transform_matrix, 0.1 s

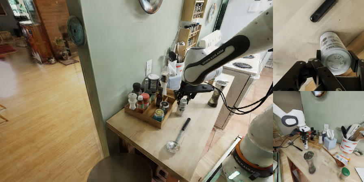R 385 -49 96, 1 0 -100, 50 87 0, 51. Camera 37 566 629, 66 -49 -57, -59 -81 0
matrix: -0.869 0.495 0.008 0.385 0.495 0.869 -0.002 -0.049 -0.009 0.002 -1.000 0.096; gripper: 0.051

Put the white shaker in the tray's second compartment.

matrix: -0.867 0.499 0.006 0.393 0.499 0.867 0.000 -0.034 -0.005 0.003 -1.000 0.162; gripper: 0.011
